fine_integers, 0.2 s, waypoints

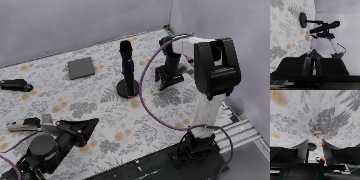R 323 -302 45, 1 0 -100, -100 6 -1, 52. L 179 27 169, 72 -66 -22, 16 -15 97, 0. Camera -124 -19 729, 55 -19 -82, -34 -94 -1
32345,-30176,4451,-21500,22828,-88,5153,17927,2710,16864,16805,7361,5870,0

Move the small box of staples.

31511,-29971,2668,-21912,22500,266,5030,17912,2683,16873,16797,7361,5867,0
